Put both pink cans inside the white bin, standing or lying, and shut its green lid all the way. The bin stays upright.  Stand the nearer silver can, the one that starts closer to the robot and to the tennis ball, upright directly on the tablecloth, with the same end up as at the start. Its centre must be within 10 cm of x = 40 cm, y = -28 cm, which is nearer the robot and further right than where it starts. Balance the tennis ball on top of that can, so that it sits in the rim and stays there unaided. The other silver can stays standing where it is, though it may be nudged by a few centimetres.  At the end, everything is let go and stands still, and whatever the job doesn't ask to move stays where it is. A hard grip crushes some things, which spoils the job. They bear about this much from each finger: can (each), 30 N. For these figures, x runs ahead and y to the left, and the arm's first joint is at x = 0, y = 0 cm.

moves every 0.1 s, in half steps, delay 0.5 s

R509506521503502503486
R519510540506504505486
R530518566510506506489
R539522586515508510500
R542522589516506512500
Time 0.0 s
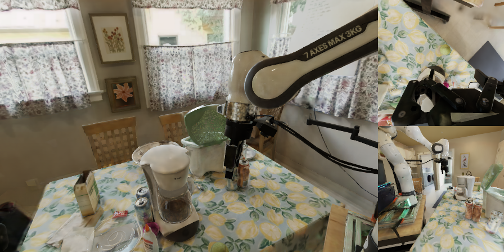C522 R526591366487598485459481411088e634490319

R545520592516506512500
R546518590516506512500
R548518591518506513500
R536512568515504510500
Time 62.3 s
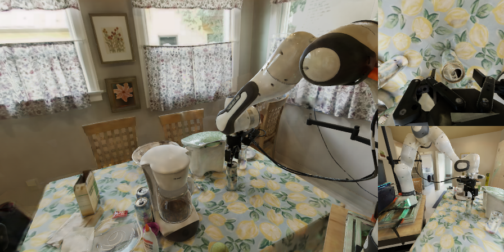C522 R547639449501600500442500419083e586506360

R497526510
R497520513
R497518513
R497518513
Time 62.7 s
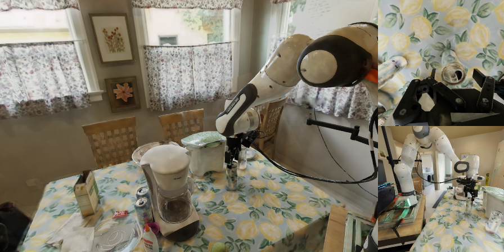C522 R547641448501600500442500419083e585507360

R495518512
R495516512500498503472
R497512510500498500472
R495506509500500500476
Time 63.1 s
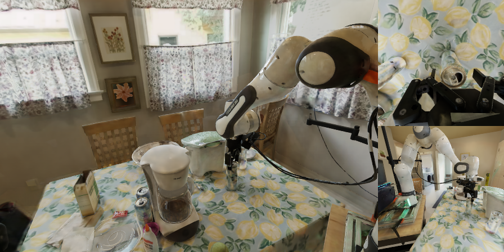C522 R547643448501600500442501419083e584508361

R493500508500500500485
R495496506500500500494
R497496503
hold
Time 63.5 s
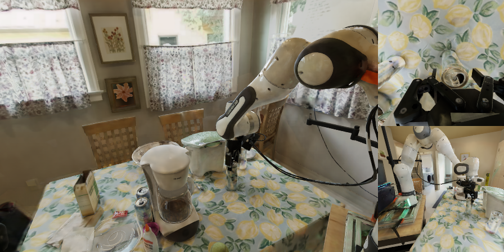C522 R547645449500600500443500418075e584508362

hold
R503500497
R503500497
R503500497
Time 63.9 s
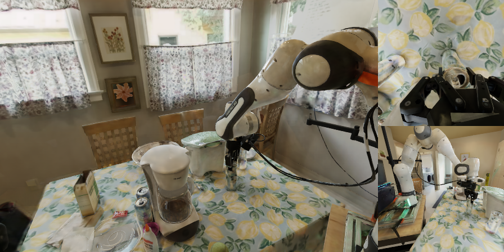C522 R547645450500600500443500418056e584509363

R503500497
R501498496
R501498496
R501498496
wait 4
R500480500
R500462500
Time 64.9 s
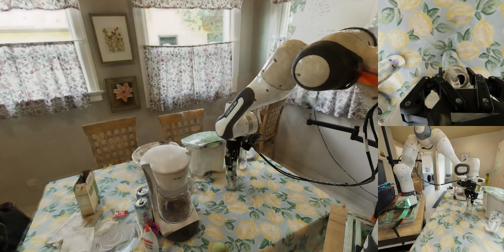C522 R547645450500600500443500418056e583509363

R521454497
R542448491
R571460482
R591474470
R592486463
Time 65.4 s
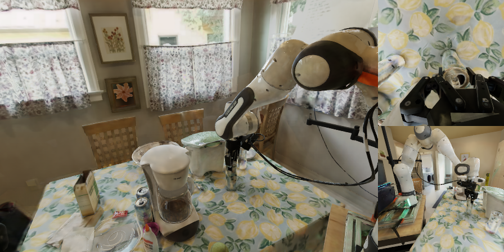C522 R547645450500600499443500418056e584509363

R596492462
R597494464
R591496470504496501500
R594498470506496502500
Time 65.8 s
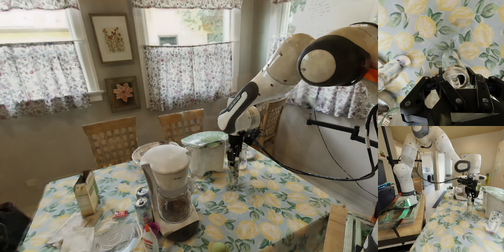C522 R551640451500600499442500418056e587507362

R596498472506496502500
R590498472506496502500
R582498473507496504500
R569498475509496502500
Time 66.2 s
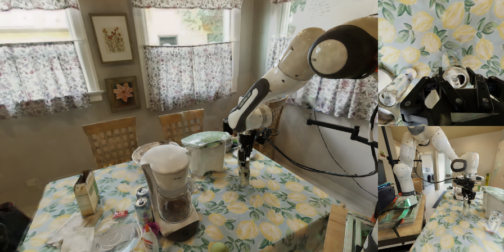C522 R565639448501600497442498419056e592503360

R556498477509496502500
R545498481507496501500
R537496484506496502500
R529496488506496502500
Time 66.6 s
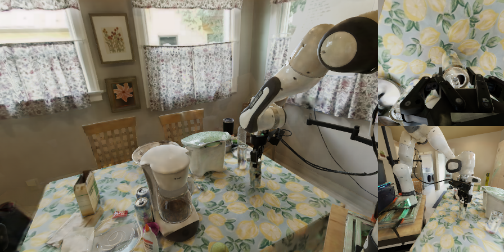C522 R578640446501600497442498419056e597500359

R525496490507496501500
R525496490507496501500
R525496490507496501500
R525496490507496501500
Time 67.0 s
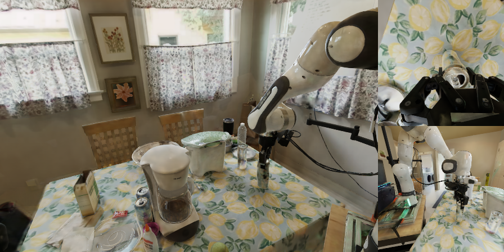C522 R586641443501600497442498419056e601499358

R526496491507496501500
R521496491507496501500
R515496492507496504500
R509496492507496504500
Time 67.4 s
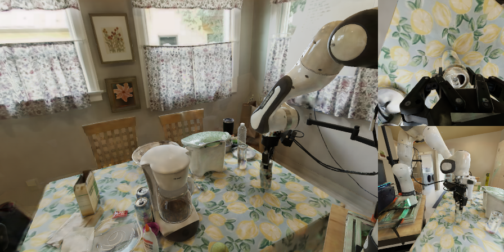C522 R589641443501600497442498419056e602498357

R505496494506498502500
R502496494506498502500
R502496494507498501500
R502496494506498502500
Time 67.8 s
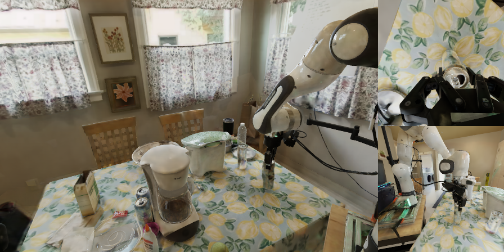C522 R592641442501600497442498419056e603498357

R501496493
R500496494
hold
hold
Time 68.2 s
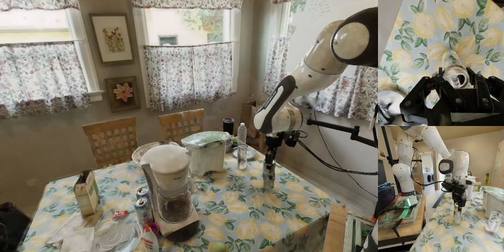C522 R592641442501600498442499418056e604498357

hold
R502502504
R502504504
R502504504
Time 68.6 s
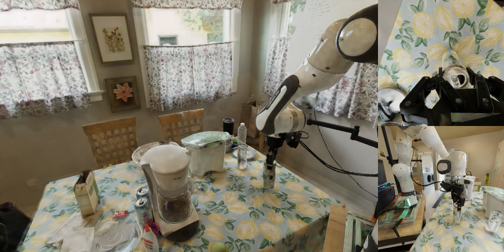C522 R593640441500600500443500418056e606497356

R502504504
R502504504
R502504504
R502504504
R500504503
R500504503
R500502503
R499502504
R499500504
R499500504
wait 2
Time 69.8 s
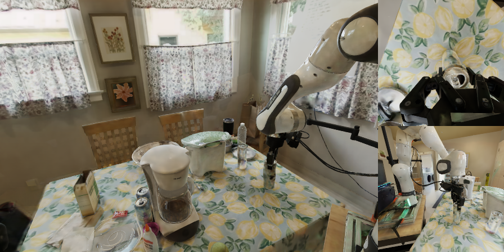C522 R593640441500600500443500418056e606496355

hold
hold
hold
R497510503
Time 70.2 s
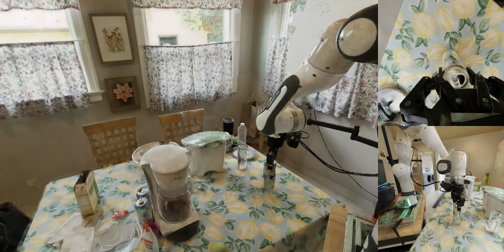C522 R593640441500600500443500418056e605497356

R495522509
R496528505
R498534499
R501526498
R501516498
R500506500
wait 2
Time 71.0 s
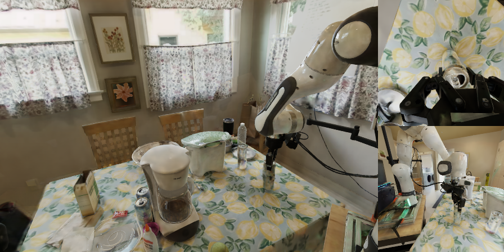C522 R592643442500600500443500418056e604498357

hold
R499498502502500501533
R500498500502500501533
R498498499500500500530
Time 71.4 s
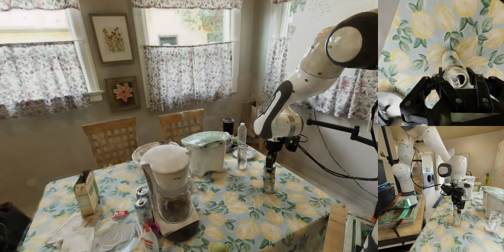C522 R593645441501600499443500418056e602499359

R500500497500500500522
R500500497500500500513
hold
hold
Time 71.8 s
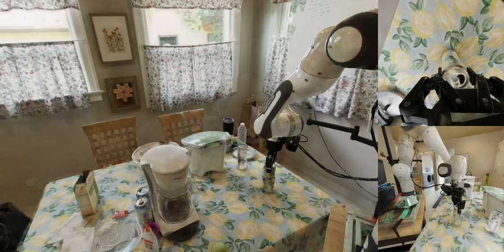C522 R593645442500600500443500418063e602499359

hold
hold
hold
hold
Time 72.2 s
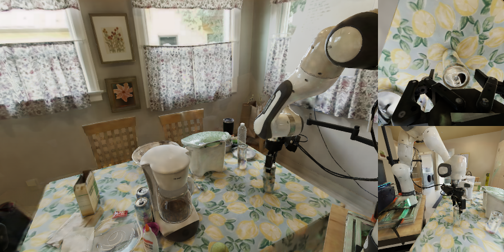C522 R593645442500600500443500418088e602499359

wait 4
R500478497
R500456497
R497422495
R496394489
R477402462
R460420439495504503500
R456448428496504502500
R450472417494504500500
R448486413494504498500
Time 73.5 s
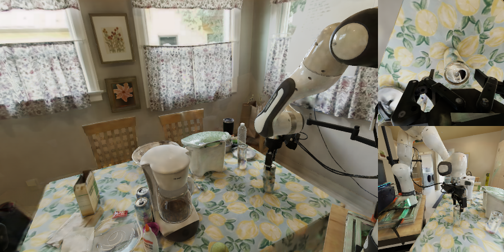C522 R592641443501600502444502417088e605497356

R445494411494504498500
R461494432495504496500
R460494434
R457492434
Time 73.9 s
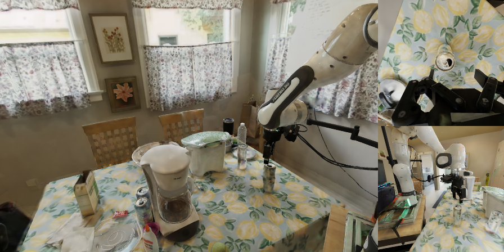C522 R587631440499600502444502417088e613493349

R449492424
R462492440
R458494438
R458494438
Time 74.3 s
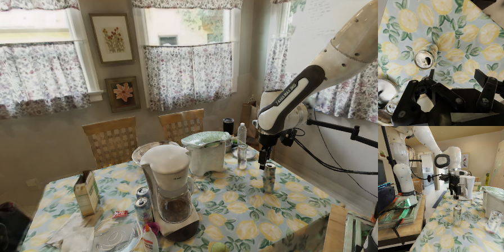C522 R579630429499600501444500417088e616491344

R451494429
R462494443
R459494441
R457496439
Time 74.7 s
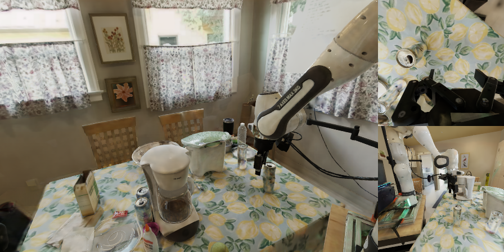C522 R570630419500600500444500417088e618491341

R448496432
R461496448
R458496445
R456498444
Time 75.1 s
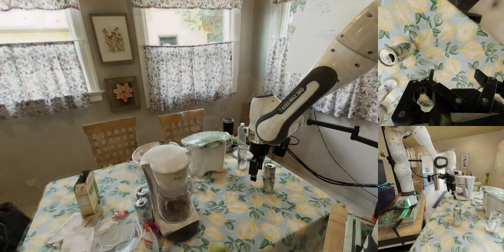C522 R563630410500600500444500417088e619490339

R448498434
R459498446
R455498445
R452498443
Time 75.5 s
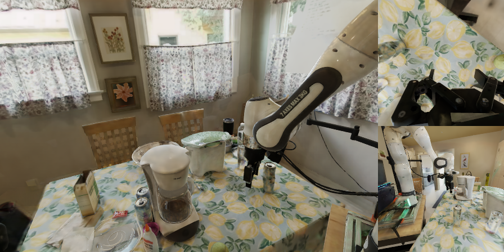C522 R555630401500600499444499417088e618490337

R444498433
R456500447
R453502444
R449502443
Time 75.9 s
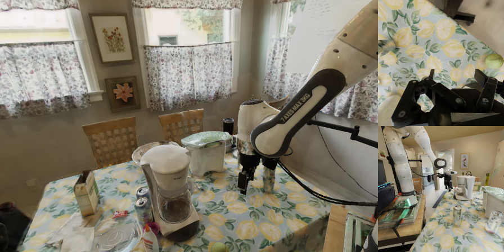C522 R548630393501600500445500417088e617490336

R440504435
R451504450
R447508449
R441510449
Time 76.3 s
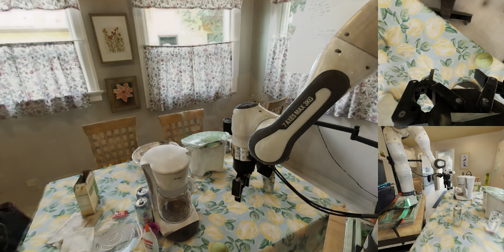C522 R540630384500600500445500417088e616490334

R430510440
R441510455
R441526455
R441538455500506497500
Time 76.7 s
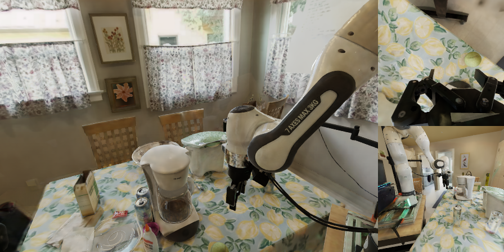C522 R534630375500600500445500417088e615490333

R438550449500506497500
R447544460500506497500
R457552471498504496500
R466554484498506496500
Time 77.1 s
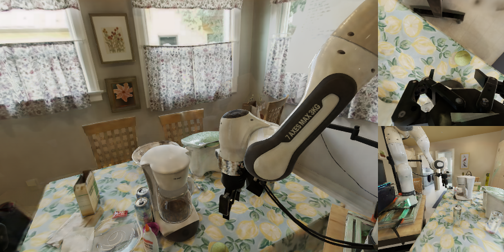C522 R527630366499600500445500417088e611490332

R474556491500506497500
R475554492500506497500
R478548492
R480536493
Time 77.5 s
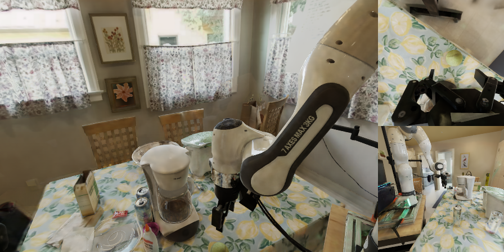C522 R520635359499600500445500417088e604491333

R480530496
R483526498
R486528498
R487528497
